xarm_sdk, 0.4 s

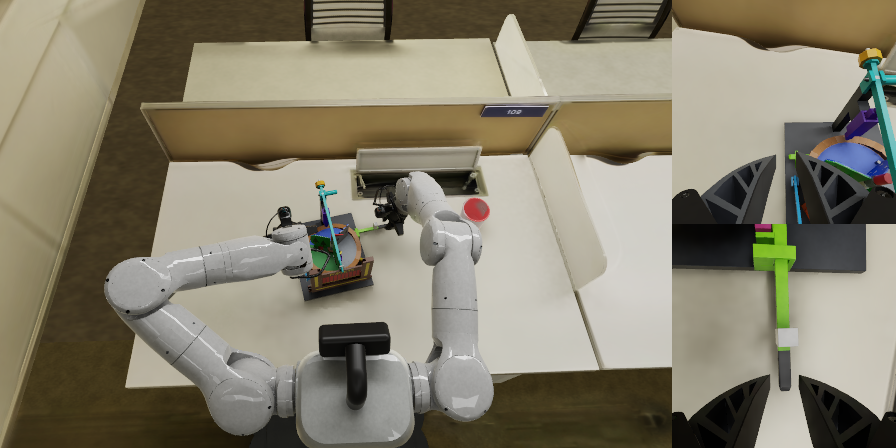R 570 -169 48, 11 23 -97, 97 18 15, 23. L 447 149 254, 63 12 -77, 21 -98 1, 25. Camera -106 45 1272, 48 -3 -87, -4 -100 1
right.set_servo_cartesian([570.0, -169.1, 47.6, 170.9, -11.6, 102.4])
right.set_gripper_position(215)
left.set_servo_cartesian([446.9, 148.7, 253.6, 178.9, -39.7, 12.9])
left.set_gripper_position(240)

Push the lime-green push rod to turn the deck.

right.set_servo_cartesian([573.7, -163.4, 27.4, 171.3, -11.9, 102.3])
right.set_gripper_position(210)
left.set_servo_cartesian([446.9, 148.8, 253.5, 179.0, -39.8, 12.9])
left.set_gripper_position(250)
